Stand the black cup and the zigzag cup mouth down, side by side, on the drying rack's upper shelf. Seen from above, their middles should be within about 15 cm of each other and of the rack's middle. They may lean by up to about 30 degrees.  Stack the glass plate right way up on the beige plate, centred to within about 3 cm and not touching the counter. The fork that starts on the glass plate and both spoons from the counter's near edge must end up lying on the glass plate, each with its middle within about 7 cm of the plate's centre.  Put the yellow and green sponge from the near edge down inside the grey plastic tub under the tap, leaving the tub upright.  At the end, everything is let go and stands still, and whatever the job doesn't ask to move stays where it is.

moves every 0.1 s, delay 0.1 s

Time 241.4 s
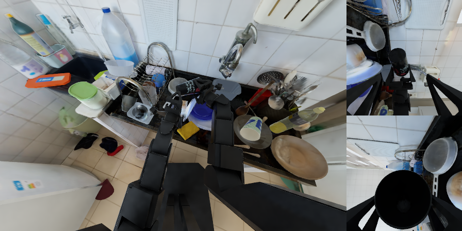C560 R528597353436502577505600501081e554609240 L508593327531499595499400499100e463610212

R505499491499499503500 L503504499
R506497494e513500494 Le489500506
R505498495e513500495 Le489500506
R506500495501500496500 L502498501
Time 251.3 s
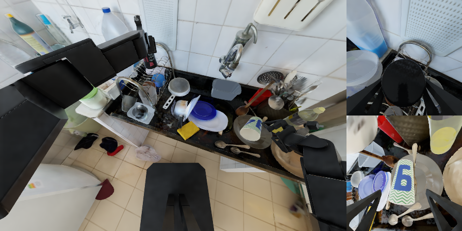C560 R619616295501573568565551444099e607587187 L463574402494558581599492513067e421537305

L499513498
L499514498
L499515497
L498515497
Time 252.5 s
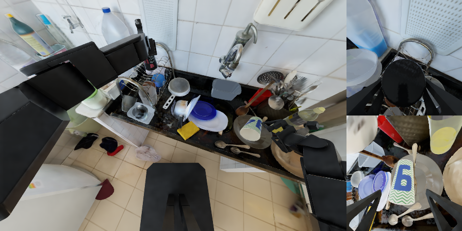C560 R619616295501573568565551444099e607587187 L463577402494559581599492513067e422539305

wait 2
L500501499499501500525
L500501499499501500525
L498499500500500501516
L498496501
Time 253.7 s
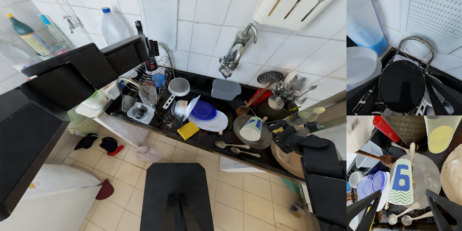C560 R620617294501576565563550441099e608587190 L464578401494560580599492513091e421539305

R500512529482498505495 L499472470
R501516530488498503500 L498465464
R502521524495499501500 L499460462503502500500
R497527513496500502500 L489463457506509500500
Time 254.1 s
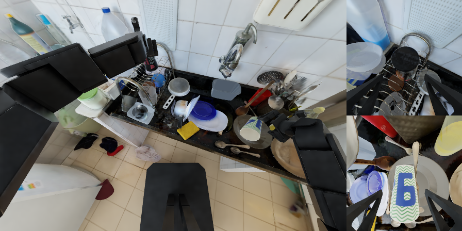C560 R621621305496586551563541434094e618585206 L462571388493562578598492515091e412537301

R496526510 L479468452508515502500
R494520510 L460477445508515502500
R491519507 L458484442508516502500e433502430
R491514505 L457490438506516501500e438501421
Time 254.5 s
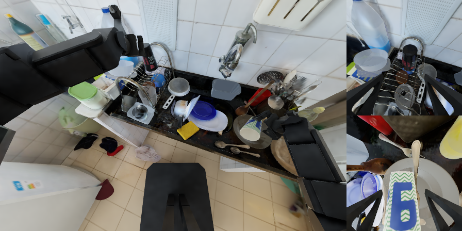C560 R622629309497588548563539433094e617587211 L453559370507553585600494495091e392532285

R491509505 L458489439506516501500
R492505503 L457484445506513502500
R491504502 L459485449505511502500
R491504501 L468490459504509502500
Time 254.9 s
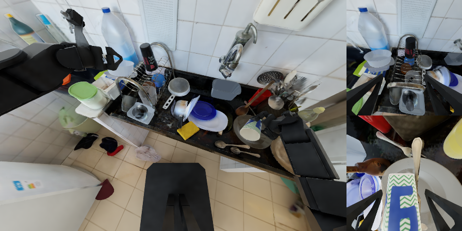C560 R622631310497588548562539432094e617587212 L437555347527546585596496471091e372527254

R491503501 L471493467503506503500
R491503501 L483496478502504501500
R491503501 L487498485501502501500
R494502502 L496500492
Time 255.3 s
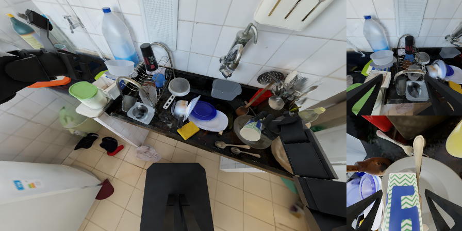C560 R621632310496588548562540432094e616588212 L428552336535542584592500462091e366517236

R497499502 L496501496
L498501498
L498501498
L498501498
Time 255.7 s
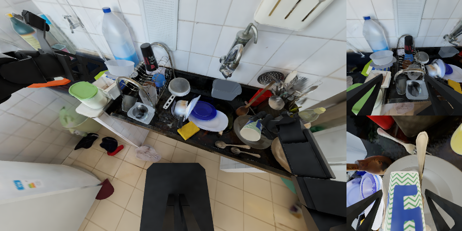C560 R620632310495588548562540433094e616588212 L428552335535542584592500461091e366516234

L498499498
L499498499
hold
hold
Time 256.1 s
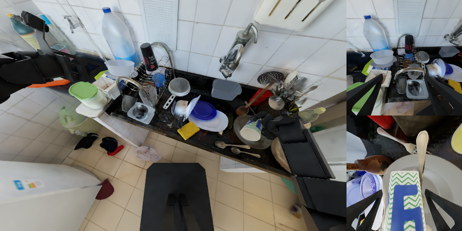C560 R620632310495588548562540433094e615589212 L427552335535542584592500461091e366516234

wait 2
R500499500500500500494
R500499500501500500494
R500499500500500500488
R500499499500500500488
R501498500500500500488
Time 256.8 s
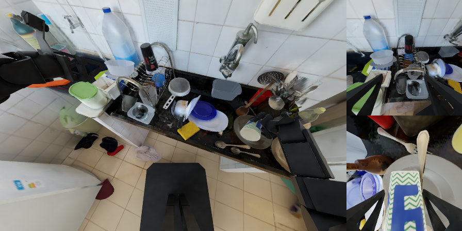C560 R620632310495587548562541433080e615589212 L427552335535542584592500461091e366516234

R501499499500500500488
R501499500500500500488
R501499499500500500488
R501498500500500500494
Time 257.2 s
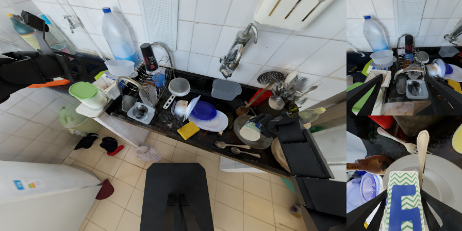C560 R620632310495587548562541433070e615589212 L427552335535542584592500461091e366516234

R501499499500500500494
R499496497500500500494
R497494494500500500504
R489486488
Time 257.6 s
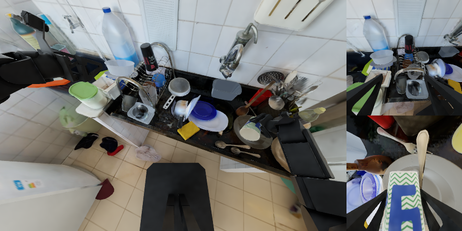C560 R619632310495588548562541432070e615589212 L427552335535542584592500461091e366516234

R481478483
R473470485503498498500
R469466489505497498500
R452466499512491497500
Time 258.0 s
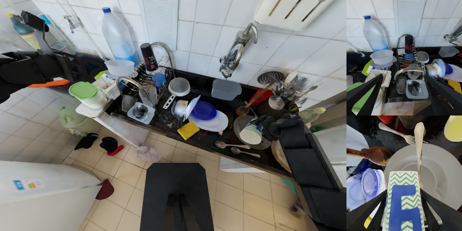C560 R614626304497588547561539431070e614588207 L427552335535542584592500461091e366516234

R441467507519487494500
R427470510521484494500
R425470512522483493500
R427470517522482495500
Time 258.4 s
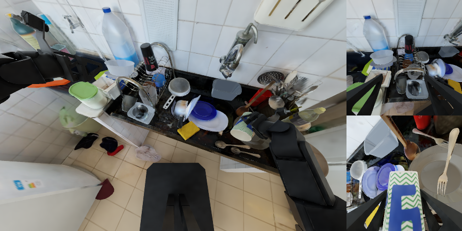C560 R593613308497573568576546454070e608592204 L427552335535542584592500461091e366516234

R429472519521482497500e476516507
R434473524520482499500e478515514
R434472530521482503500
R440474532521482502500
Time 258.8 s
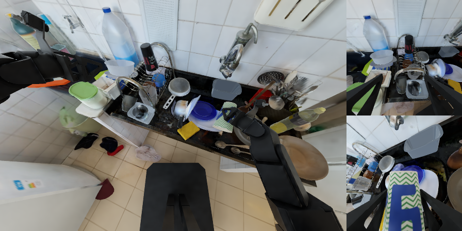C560 R565602317480549585586551491070e600598207 L427552335535542584592500461091e366516234

R441482531518482502500
R441484531517482501500
R440483532518482501500
R441483533518482501500
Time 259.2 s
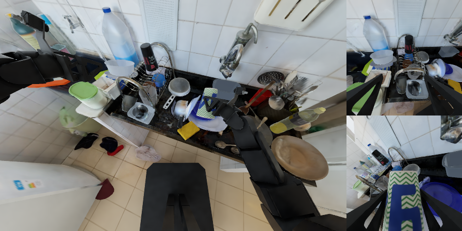C560 R541591329455520587582548531070e596601222 L427552335535542584592500461091e366516234

R442485533518483500500
R443482533518488499500
R441481532517493499500
R437476530518494500500e459500549
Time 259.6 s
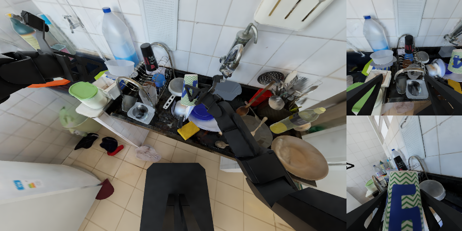C560 R518581341438496578573534560070e590602242 L427552335535542584592500461091e366516234

R437475529518493500500
R439475531518494500500
R440477532518494498500
R441486531514494498500
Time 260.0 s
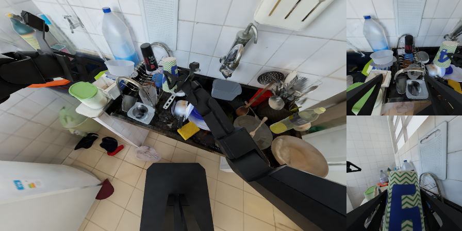C560 R493568352432473568567513573070e575599262 L427552335535542584592500461091e366516234

R444494531511495498500
R449509530505496498500
R452518531501496498500
R457522528500497498500
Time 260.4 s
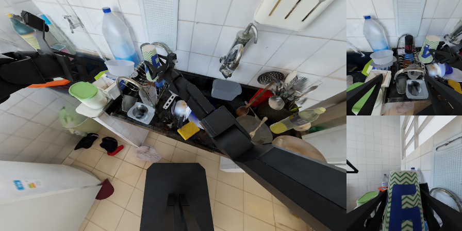C560 R472564364428462557562500579070e561590281 L427552335535542584592500461091e366516234

R460522528499497498500
R467519522499497498500
R473517519499499497500
R483513512
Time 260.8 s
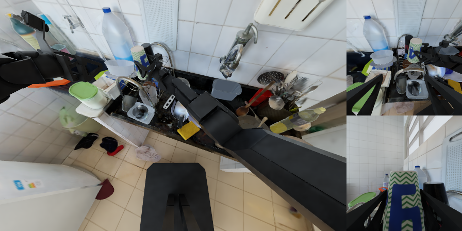C560 R458569373426460553559499581070e548579292 L427552335535542584592500461091e366516234

R488511507498499497500e490480513
R494505502e497487509
R497502502501499497500
R501500502
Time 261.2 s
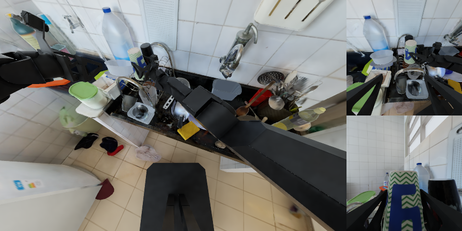C560 R454572375424462553557500582070e544573296 L427552335535542584592500461091e366516234

R501501502
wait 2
R501500501
R501502501
R502506502
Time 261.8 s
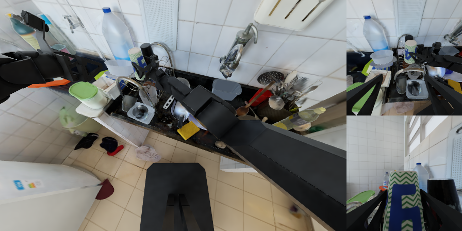C560 R454572375424462553558499582070e544573296 L427552335535542584592500461091e366516234

R502508503
R501508502
R498506500
R497504499
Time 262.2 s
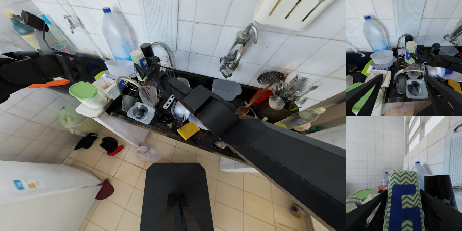C560 R455575376424462553558499582070e544572297 L427552335535542584592500461091e366516234

R498504500e498493504
R499503500e500494504
R499503499
R501502500
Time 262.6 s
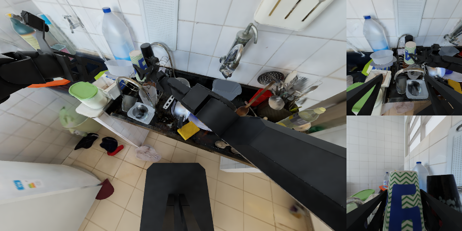C560 R454575376424461552557499582070e543570298 L427552335535542584592500461091e366516234

R502502500
R502502500
R501502500
hold
R501501500500500500517
R501501500500500500517
R501501501500501500512
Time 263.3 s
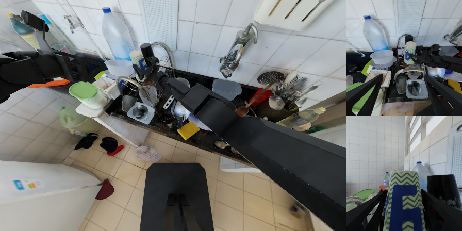C560 R454575376424462552557498582080e543570298 L427552335535542584592500461091e366516234

hold
hold
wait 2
R507498495
R513497490
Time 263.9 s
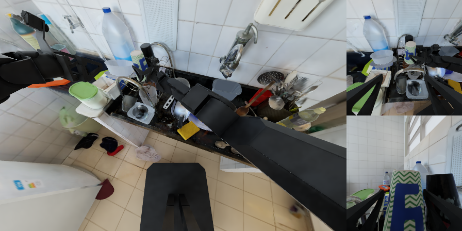C560 R454576376424463553558498582086e545571297 L427552335535542584592500461091e366516234

R531493478
R543487472
R550485467501501501500
R549485469499503499500
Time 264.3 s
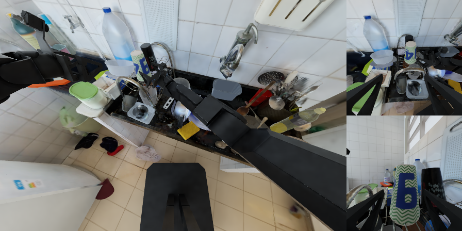C560 R466580368423467555558499581086e559582289 L427552335535542584592500461091e366516234

R547488470495505497500
R545494473492507494500
R546497474492508493500
R546498476492508492500
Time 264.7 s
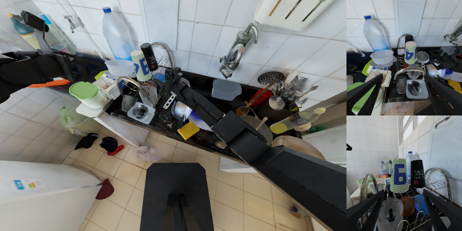C560 R485584359426485566566502575086e577591275 L427552335535542584592500461091e366516234

R546498476492509492500
R546499476492509492500
R545500475491508492500
R547502476491508491500
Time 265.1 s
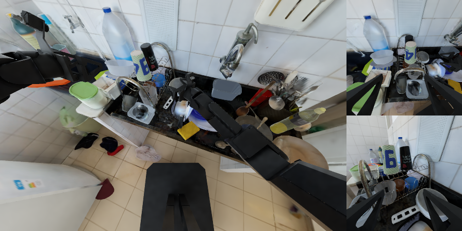C560 R503591351436508576577503564086e591594262 L427552335535542584592500461091e366516234

R550501476492508490500
R551502475492509490500
R554503473494507487500
R555503471497505484500
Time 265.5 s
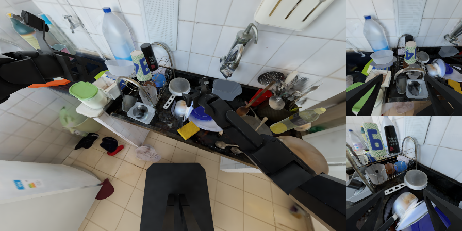C560 R524597342449531580584499554086e604592251 L427552335535542584592500461091e366516234

R561504471498505483500e541477465
R560505469496505483500e539474463
R560505468496505483500
R560503469497504483500
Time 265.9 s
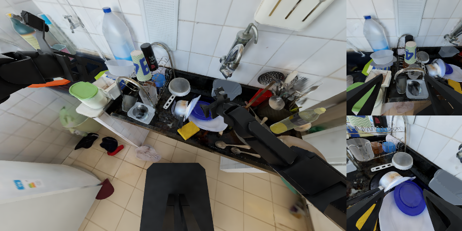C560 R548604330466549580586481548086e620583238 L427552335535542584592500461091e366516234

R555505465495502482500
R548507461493499482500
R537506455491491483494
R532506452488486482494
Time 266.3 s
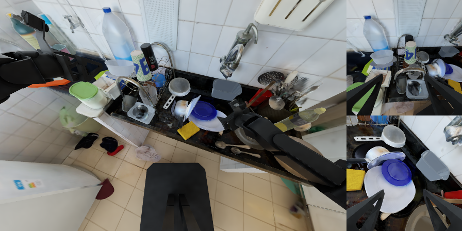C560 R570611315481564574579465550085e634567227 L427552335535542584592500461091e366516234

R529506449486485482488
R523507448485485483488
R521509445484484483488
R520511444484484484488
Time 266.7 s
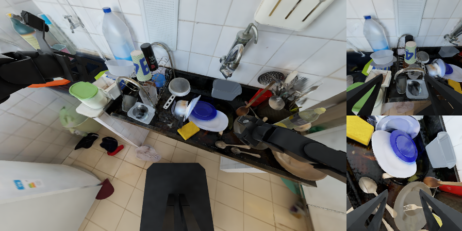C560 R585617293488584553554460574066e645542225 L427552335535542584592500461091e366516234

R520510447485485484488
R519509451486486485488
R512506461489489489488
R510504467491491491488
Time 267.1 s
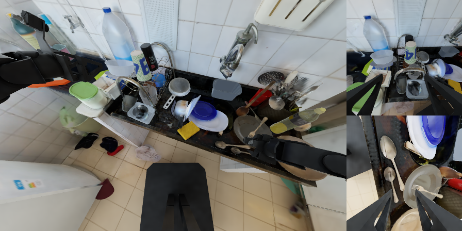C560 R594622276499593536533466588048e647530227 L427552335535542584592500461091e366516234

R504501478494493495491
R501499485496495497500
R498497493499497499500
R496496495
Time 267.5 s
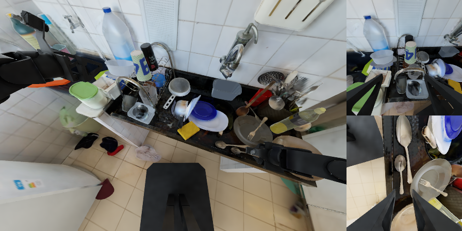C560 R597624269504595530524470592036e648526228 L427552335535542584592500461091e366516234

R496495497
R496495498
R496495498
R496495498
R497497498
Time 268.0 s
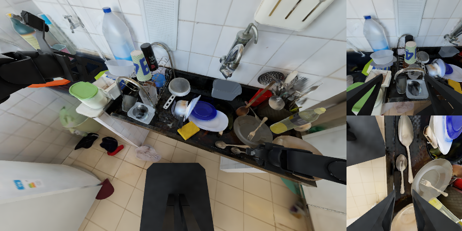C560 R597624268504596529523471593036e648526228 L427552335535542584592500461091e366516234

R498498499
hold
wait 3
R503505500
R506510501
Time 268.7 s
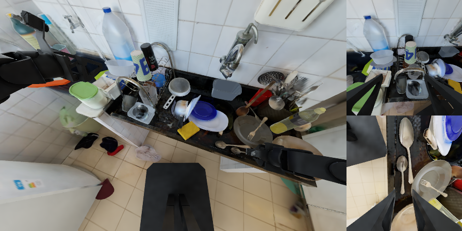C560 R596623268503596529522471593036e648526228 L427552335535542584592500461091e366516234

R513524501
R521535503
R517536503499503499500
R512529505
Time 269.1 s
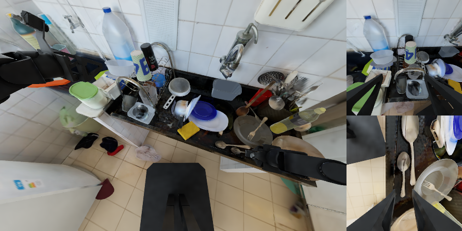C560 R600631268502596529520471594036e647530227 L427552335535542584592500461091e366516234

R506522509
R504518510
R502515508
R501513507
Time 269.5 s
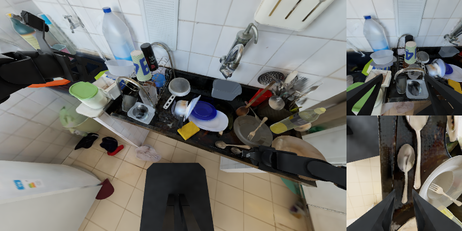C560 R602638269503596529520471594036e646536225 L427552335535542584592500461091e366516234

R501509506
R500507505
R500505504
R499505504
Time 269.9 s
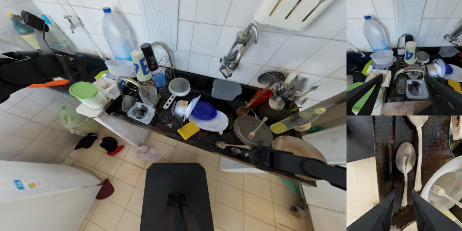C560 R602640270504596529520471594036e646539225 L427552335535542584592500461091e366516234

R499504504
R499504504
R499504504
R499504504
R500502503
R501501501
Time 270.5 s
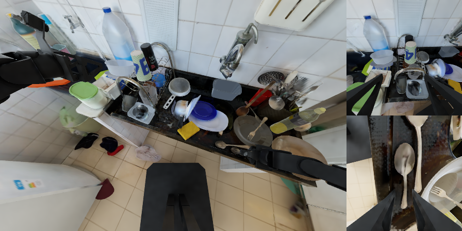C560 R602641271503596529521471593036e646540225 L427552335535542584592500461091e366516234

hold
hold
hold
R500500501500500500464
R500500500500500500464
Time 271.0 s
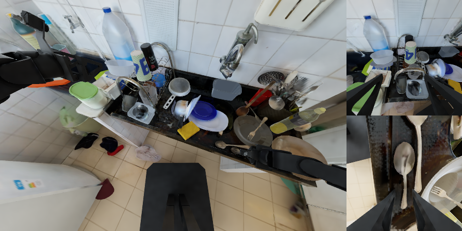C560 R602642271504596529522471593029e646540225 L427552335535542584592500461091e366516234

R500499500500500500479
R500498500500500500494
R500498500500500500494
R500498500500500500494
R500492499
R500487499
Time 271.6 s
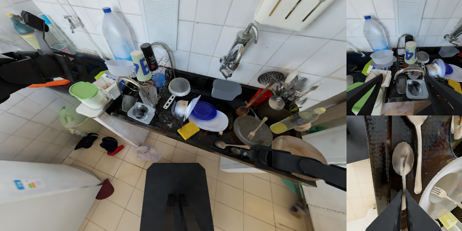C560 R602642271503596529522471593007e646540225 L427552335535542584592500461091e366516234

R500472499
R500459499
R511466513499499498494
R520478531500501497494
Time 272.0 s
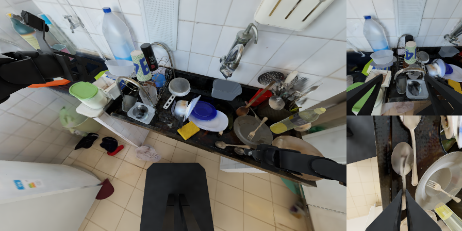C560 R603634269504596526523474594007e647533227 L427552335535542584592500461091e366516234

R532486548502504495494
R543493552501506493494
R538500549502507494494
R530505543502507496494
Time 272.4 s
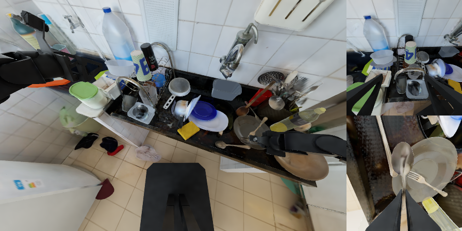C560 R614630284511596524523474594007e647532228 L427552335535542584592500461091e366516234

R520511530501505498494
R515514523502503499494
R509514513
R506512509
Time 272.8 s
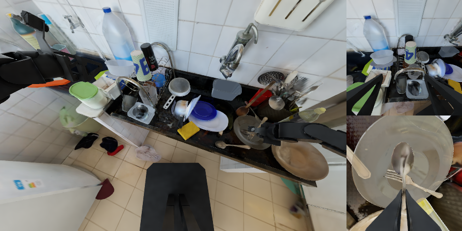C560 R621635295515596525526472592007e645541231 L427552335535542584592500461091e366516234

R504507507
R502505504
R501502502
hold
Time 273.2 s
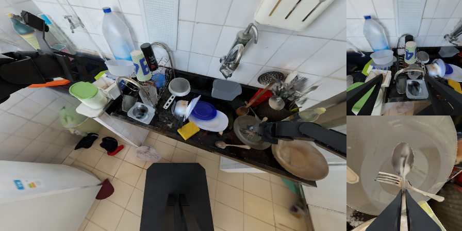C560 R623638297515596525527471592007e644545231 L427552335535542584592500461091e366516234

hold
hold
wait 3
R500499500500500500514
R500499500500500500513
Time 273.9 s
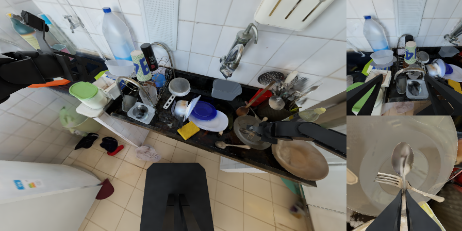C560 R623638298515595526527471592008e644545232 L427552335535542584592500461091e366516234

R500499500500500500511
hold
hold
hold
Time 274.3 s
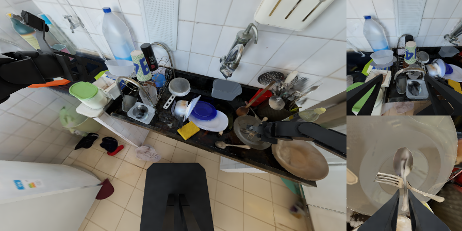C560 R623638298515595526527471592019e644544231 L427552335535542584592500461091e366516234

hold
R498494497
R497489495
R492478488
R488467482
R474469479496494502505
R458474482494491505505
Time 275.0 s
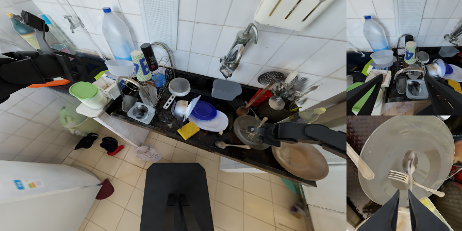C560 R619633292515596522528474592020e645540230 L427552335535542584592500461091e366516234

R444481484494490507508
R439483486494489507506
R437487487494490508508
R438490484494490508505
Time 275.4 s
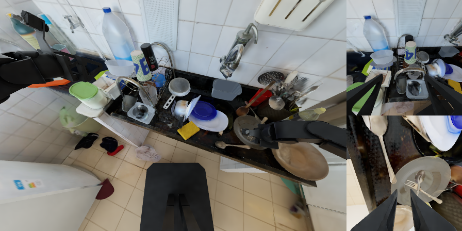C560 R598626285506599512518487598030e645542232 L427552335535542584592500461091e366516234

R452490487495492507505
R460491490496493506500
R475493493498495503500
R480494494499497504500
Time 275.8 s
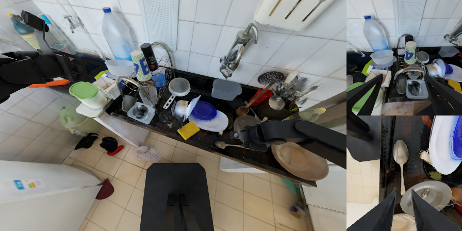C560 R585625282500600506511494599034e642549234 L427552335535542584592500461091e366516234

R489494495499498502500
R493495497
R493495498
R494496497
